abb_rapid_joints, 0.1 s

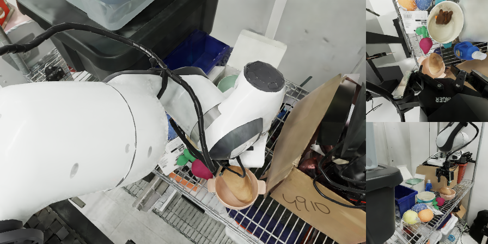R joints -20 44 6 -90 -6 133 87, 671 -181 124, -2 1 -100, 98 -18 -2, 84. Camera 354 -291 856, 38 33 -86, 66 -75 0
MoveAbsJ [-20.1,44.5,5.9,-90.1,-6.2,133.1,87.5], vmax, fine, tool0;
g_MoveTo 84.0;

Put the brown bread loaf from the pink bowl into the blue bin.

MoveAbsJ [-20.5,48.6,5.8,-89.9,-6.8,138.3,85.5], vmax, fine, tool0;
